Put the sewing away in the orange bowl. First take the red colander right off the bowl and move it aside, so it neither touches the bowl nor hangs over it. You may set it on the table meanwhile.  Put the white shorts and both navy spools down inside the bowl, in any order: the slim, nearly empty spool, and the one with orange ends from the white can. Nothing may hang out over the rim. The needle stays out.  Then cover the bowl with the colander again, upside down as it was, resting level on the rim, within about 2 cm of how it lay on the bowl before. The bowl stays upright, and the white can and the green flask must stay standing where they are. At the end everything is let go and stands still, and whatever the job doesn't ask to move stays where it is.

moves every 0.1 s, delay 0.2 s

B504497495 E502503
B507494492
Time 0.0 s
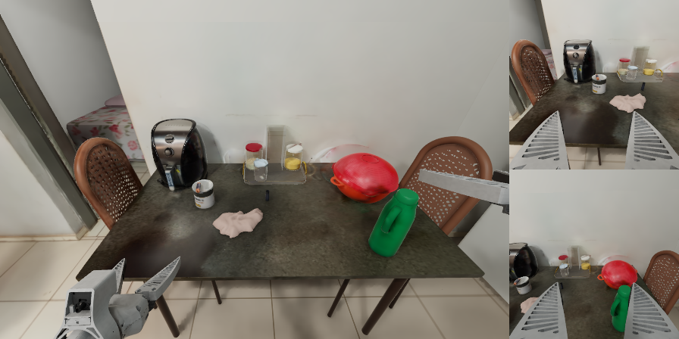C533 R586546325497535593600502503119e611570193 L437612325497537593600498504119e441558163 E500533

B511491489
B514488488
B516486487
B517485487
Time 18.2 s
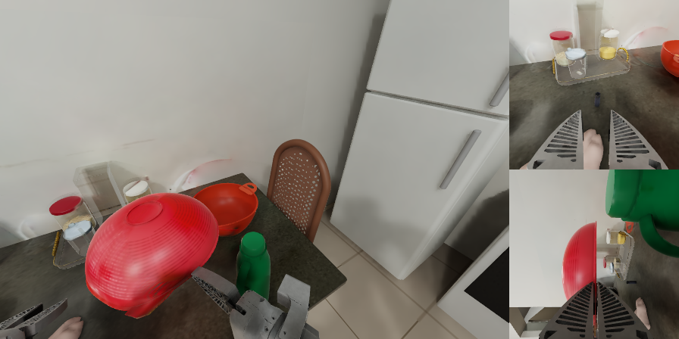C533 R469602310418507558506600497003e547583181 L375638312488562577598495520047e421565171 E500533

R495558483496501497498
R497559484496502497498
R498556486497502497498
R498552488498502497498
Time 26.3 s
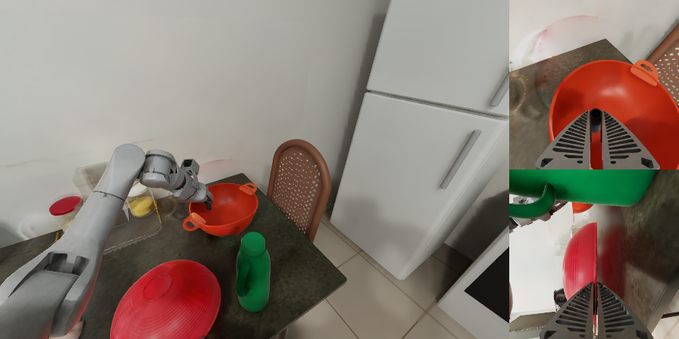C533 R467652298422518559514598489003e550585182 L454639408517582554598484492018e411578290 E500533

L522533506489496506500e531471536
L512526505493496504500
L510521504496497503500
L506517502
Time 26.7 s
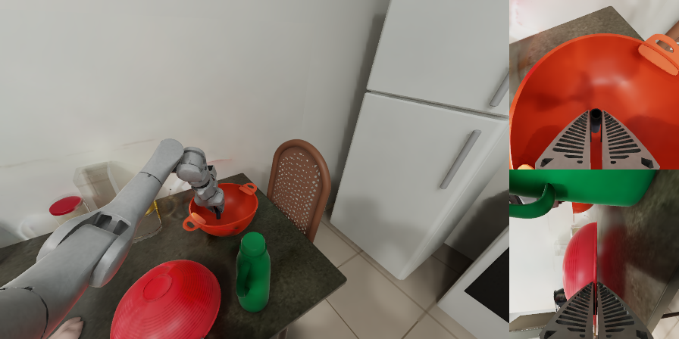C533 R467652298422518559514598489003e550585182 L462653409508592539600491499018e422568304 E500533

L504512502
L501506501
L501502501e497495501
Le497495501
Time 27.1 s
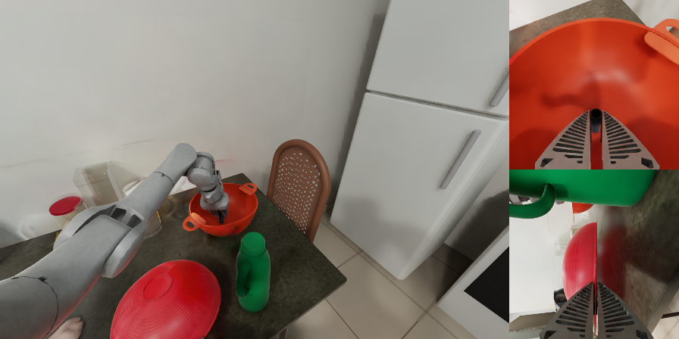C533 R467652298422518559514598489003e550585182 L464660410506593537600493501018e426566308 E500533

L498498502
hold
hold
hold
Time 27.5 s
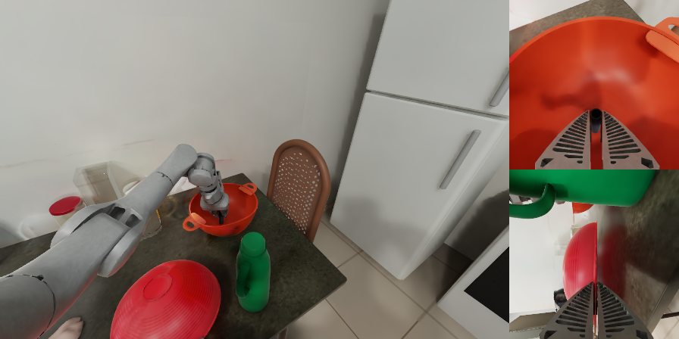C533 R467652298422518559514598489003e550585182 L464660410505593537600494501018e426565308 E500533

L501500499500500500516
L501500500500500500516
L500500500500500500511
L500500500
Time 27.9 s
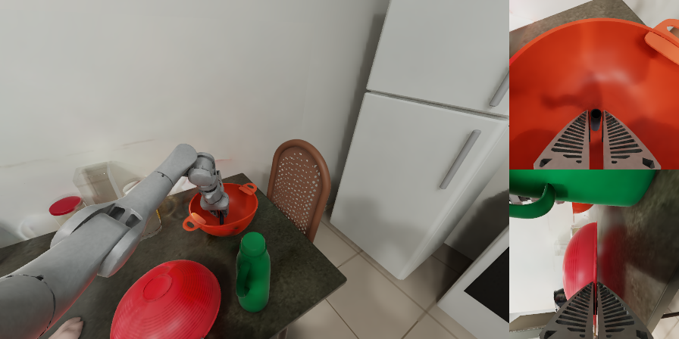C533 R467652298422518559514598489003e550585182 L464660410505593537600494501027e426565308 E500533

hold
hold
hold
L500494497
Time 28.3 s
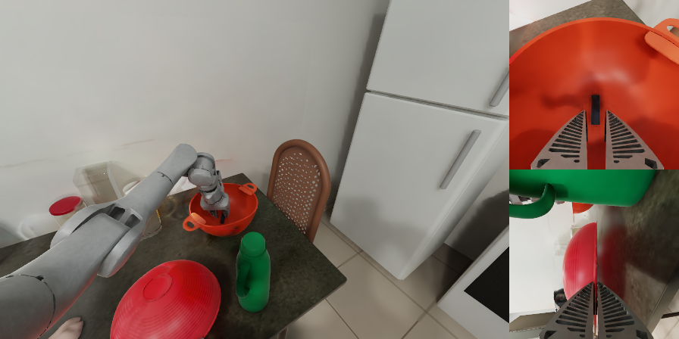C533 R467652298422518559514598489003e550585182 L464660410506593537600494501032e426565308 E500533

L499488495
L493478491501501497500
L488470489502501495500
L476468488505501493500e458505474
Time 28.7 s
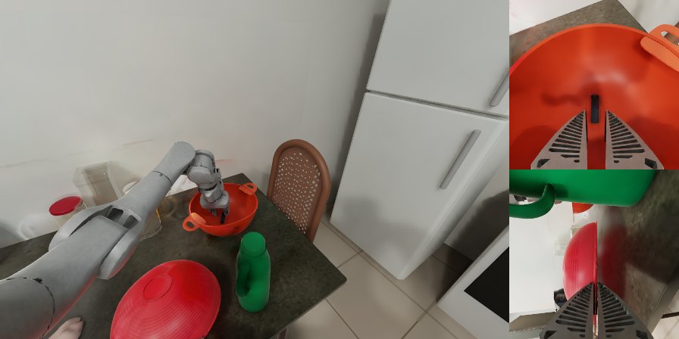C533 R467652298422518559514598489003e550585182 L464655409507592538600492501032e423566306 E500533

L470468488508502491500e448500466
L457470488509499493500
L458471485508498494500
L460479479507498496500
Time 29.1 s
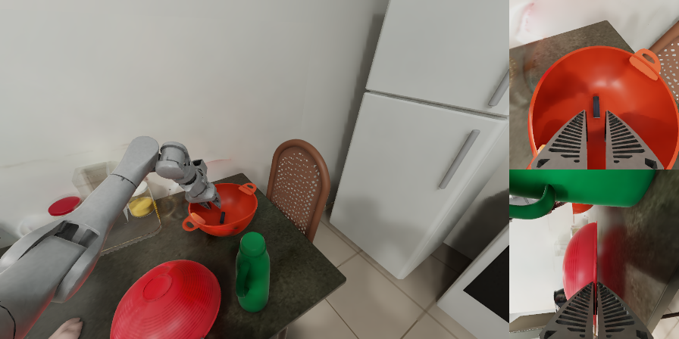C533 R467652298422518559514598489003e550585182 L459643406518588544598481498032e411568298 E500533

L458484475507497497500e458489451
L456491470505496498500e458482447
L447494469505494501500
L446500465504493502500
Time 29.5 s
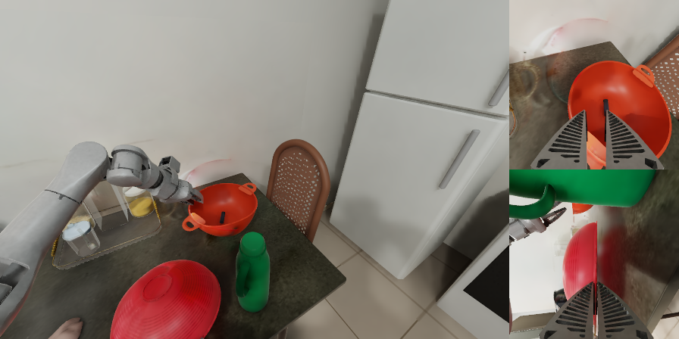C533 R467652298422518559514598489003e550585182 L445630399524580555596473498032e394569280 E500533

L449508460502493501500
L449512455501493502500e483485439
L447514452501493503500e488489438
L446517449500493504500
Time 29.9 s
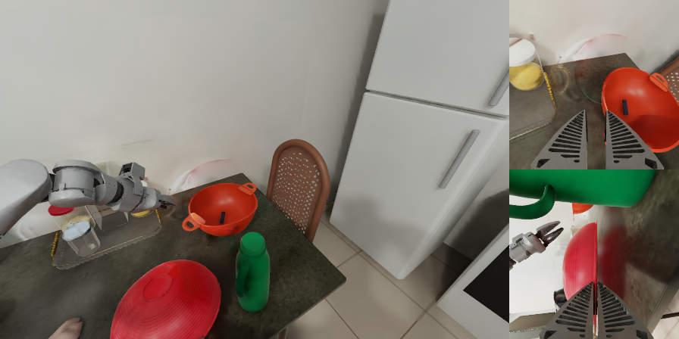C533 R467652298422518559514598489003e550585182 L421625386518574564596472506032e383564254 E500533

L449520447498492503500
L452519446498492502500
L452516447498493502500
L453514447498493502500
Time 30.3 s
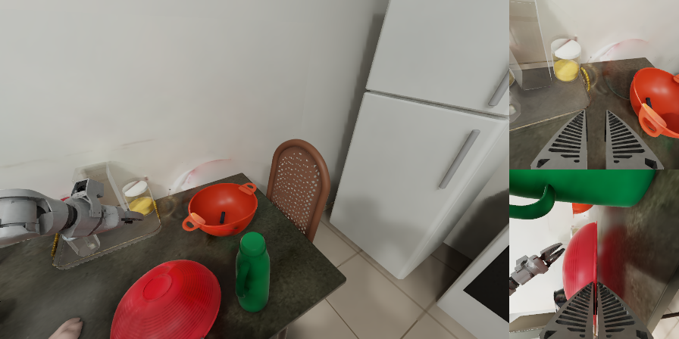C533 R467652298422518559514598489003e550585182 L399626370507573569596476516032e381563231 E500533

L452512447498492503500
L452510446498492503500e511489452
L453509447498492503500e510483454
L452508447498492503505
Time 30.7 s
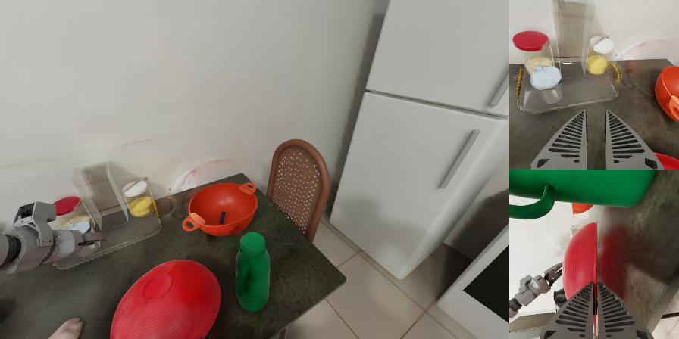C533 R467652298422518559514598489003e550585182 L381628353498573569594479525032e385565214 E500533

L452506446498492503505
L452504445498492503500
L453504445497492503500e515481466
L454503444497492504500e515478469
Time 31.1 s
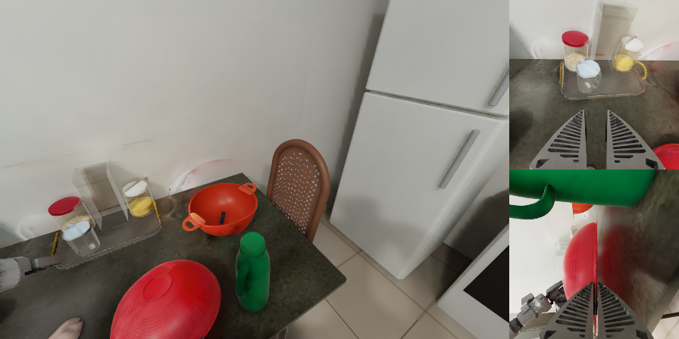C533 R467652298422518559514598489003e550585182 L359628331486573567591483537036e391559195 E500533

L452501444498492504500
L453500444498492504506
L452500444498492504506
L453498444498492504505
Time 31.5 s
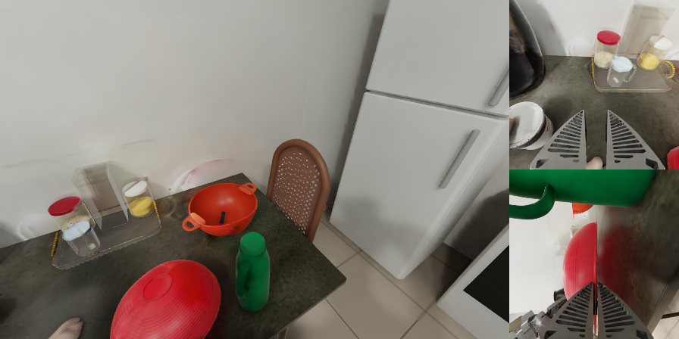C533 R467652298422518559514598489003e550585182 L341628311476573564588488546037e397552183 E500533

L453497443498492505500
L459498450498493505500
L465499457498494504500
L474502474499496502500
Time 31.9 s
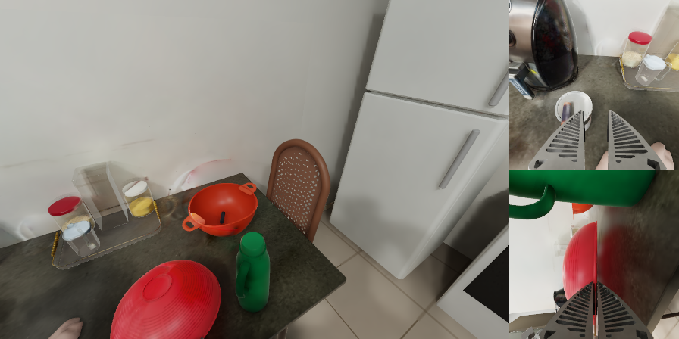C533 R467652298422518559514598489003e550585182 L324626290465572560583494555042e403547176 E500533

L480505487499497502500
L489504495
L496501498
L497500499
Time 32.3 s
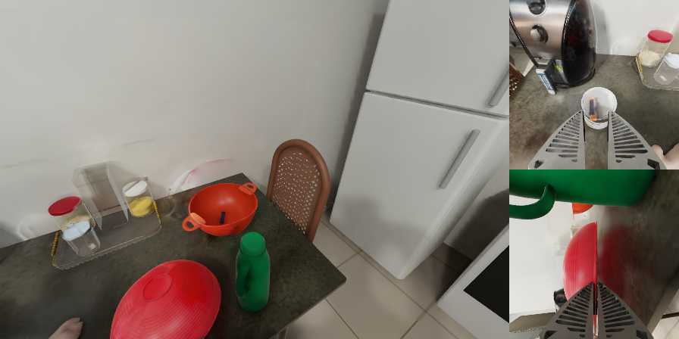C533 R467652298422518559514598489003e550585182 L315627281460572557580497559042e405545174 E500533

L498500499
L498500499
L498501498
L498501499
L499500499
hold
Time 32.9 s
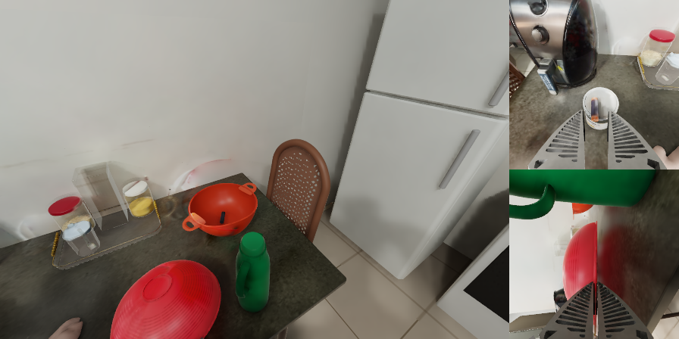C533 R467652298422518559514598489003e550585182 L314628281460572557580498560042e404546174 E500533

hold
L497504503
L495507506
L492513512
L489517516
L488517517
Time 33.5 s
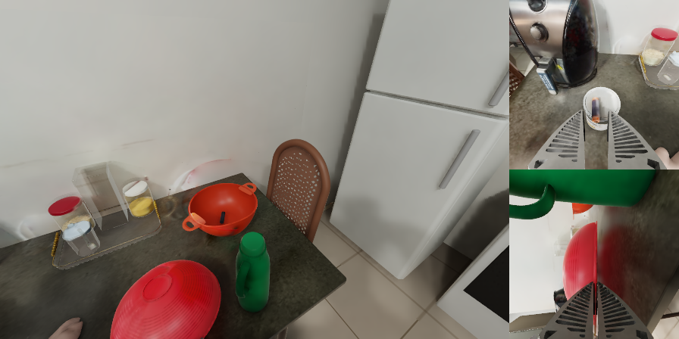C533 R467652298422518559514598489003e550585182 L313630282460572556580498560042e403547176 E500533

L488516517
L491512514
L493508512
L495506508
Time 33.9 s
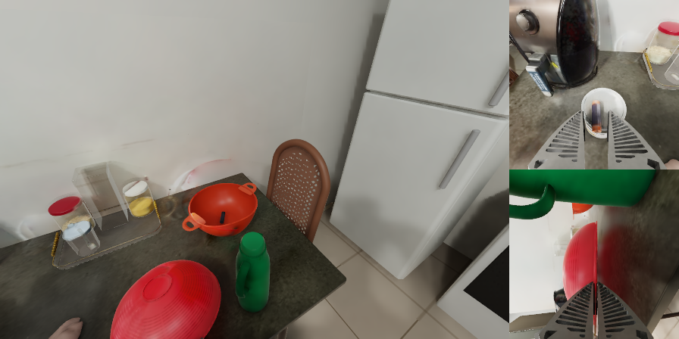C533 R467652298422518559514598489003e550585182 L309637287460572556580498560042e398550181 E500533

L497505506
L498502504501500500495
L499499502501500500495
L500499501500500500490
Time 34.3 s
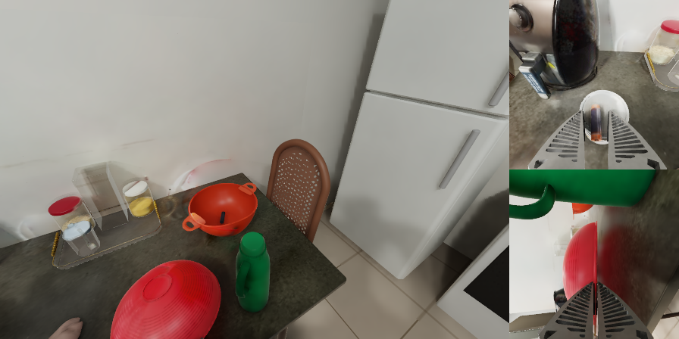C533 R467652298422518559514598489003e550585182 L307640291460572557580498560041e396552184 E500533

L500500500500500500490
L500500500500500499490
L500500500500500499490
L501500500500500500490
